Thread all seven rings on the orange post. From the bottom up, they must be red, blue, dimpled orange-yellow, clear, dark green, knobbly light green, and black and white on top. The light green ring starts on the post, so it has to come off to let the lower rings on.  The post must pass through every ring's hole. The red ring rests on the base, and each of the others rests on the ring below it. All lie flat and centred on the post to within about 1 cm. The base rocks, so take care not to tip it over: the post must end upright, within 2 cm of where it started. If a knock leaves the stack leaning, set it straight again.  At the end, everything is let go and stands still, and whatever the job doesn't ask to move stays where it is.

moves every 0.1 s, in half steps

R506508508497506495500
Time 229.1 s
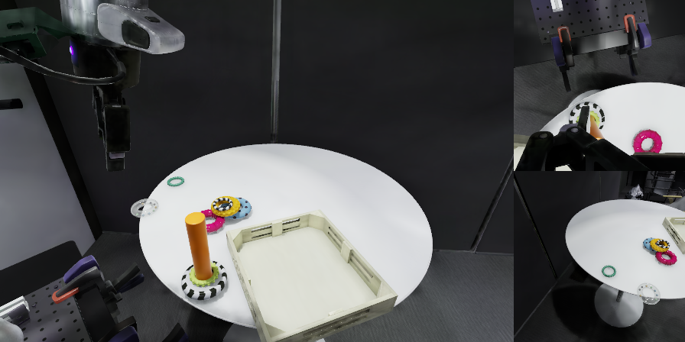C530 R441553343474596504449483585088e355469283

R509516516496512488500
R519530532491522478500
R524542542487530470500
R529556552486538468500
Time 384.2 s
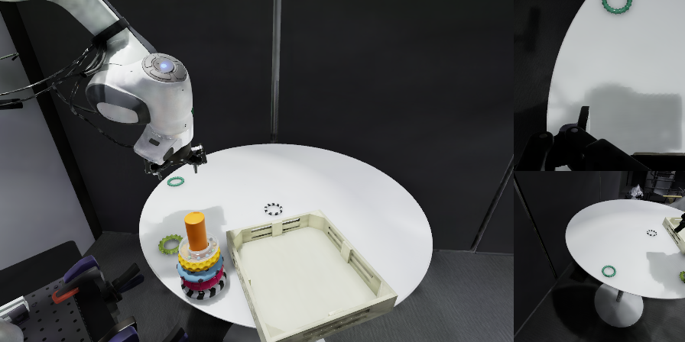C530 R443600411482587546593500536088e392464324

R479550582
R475554593502500501500
R481548576
R478552577
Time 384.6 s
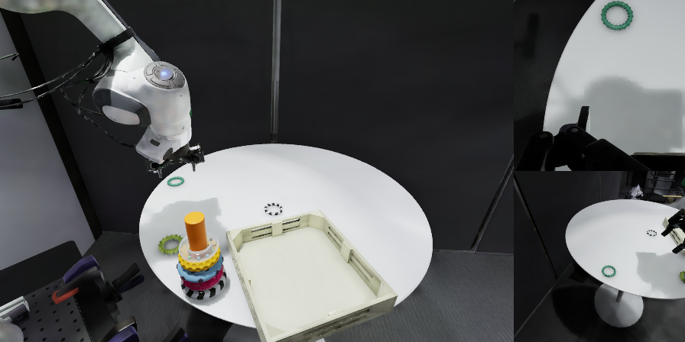C530 R439604421482586547593500536088e394467332

R477554581502498501500
R472558590
R480552573
R476556576
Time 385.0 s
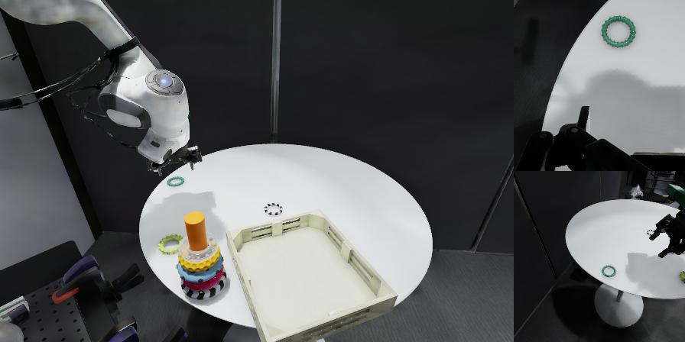C530 R435609430481586548593500536088e395470340

R475560580
R470562589502500501500
R476556572
R475560574
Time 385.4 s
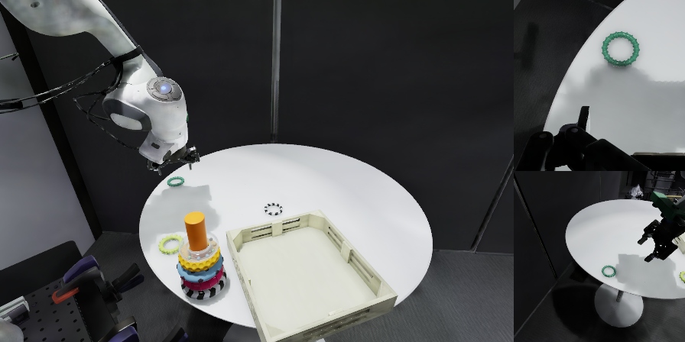C530 R431614440481585549594500535088e397475347

R474564578
R468566588502498501500
R474558571
R473564573
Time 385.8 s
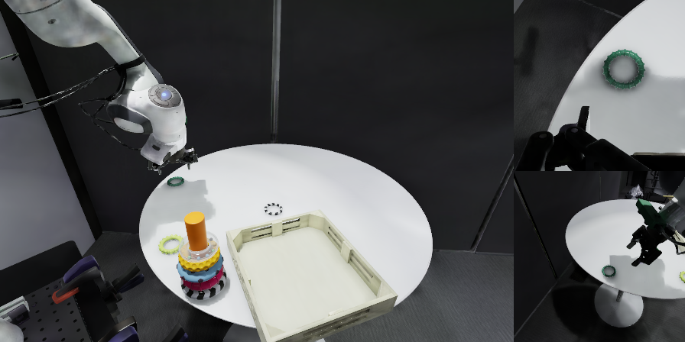C530 R428618448480585549593501536088e397479354

R472566577502500501500
R470570585
R475560570
R477566562
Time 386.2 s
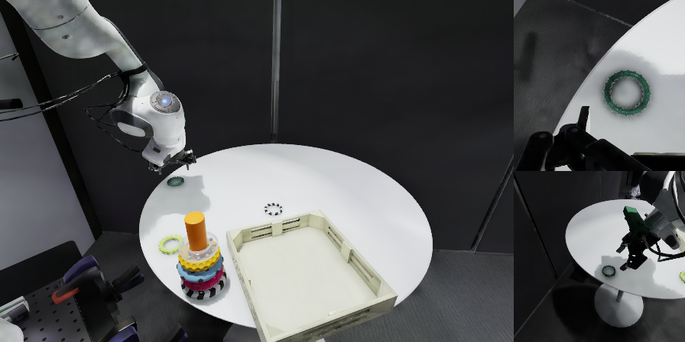C530 R424624458480584550593501536088e398486361

R480566554
R481566551
R483558543
R487558533
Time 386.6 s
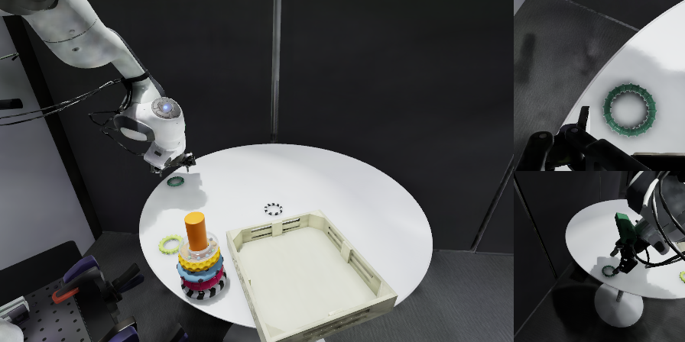C530 R422629463480584550593501536088e398490366

R489554528
R490552524
R489550520
R490548518
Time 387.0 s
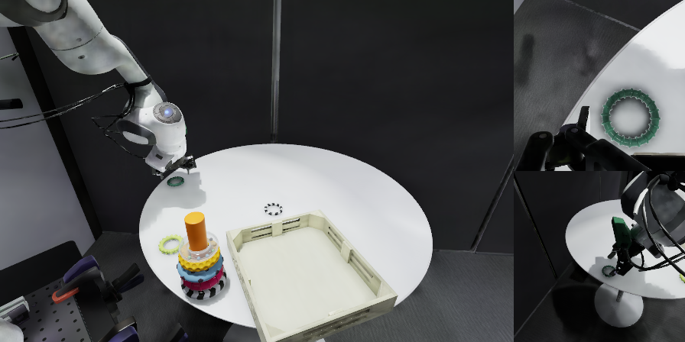C530 R421633466480584550594501535088e399494368

R490546518
R489540509
R489534503
R487530500
